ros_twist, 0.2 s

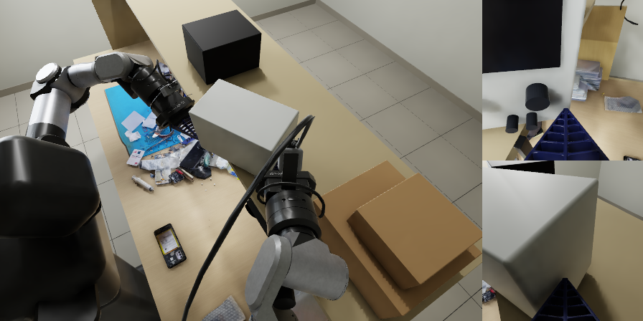R 519 -111 539, 48 82 -31, 87 -50 1, 0. L 387 102 470, 29 -90 -31, -95 -31 0, 0. Camera 261 -369 1060, 28 48 -83, 87 -49 1

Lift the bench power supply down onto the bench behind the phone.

right_twist: {linear: {x: 0.000, y: 0.000, z: 0.000}, angular: {x: 0.01, y: 0.01, z: 0.03}}
right_gripper: {position: 0.000}
left_twist: {linear: {x: 0.000, y: 0.000, z: 0.000}, angular: {x: 0.00, y: 0.00, z: 0.00}}
left_gripper: {position: 0.000}
